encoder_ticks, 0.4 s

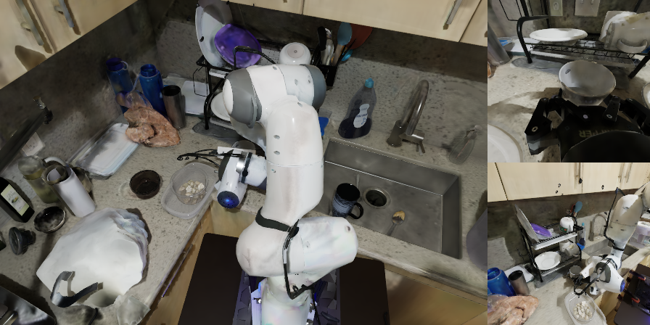R joints 17 31 12 -141 -149 119 -12, 525 202 30, 90 1 -43, 1 -100 0, 88. Camera -328 55 997, 65 11 -75, 16 -99 -1
2238,2405,2187,447,358,3404,1915,88

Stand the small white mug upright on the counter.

2245,2301,2215,357,405,3414,1908,88
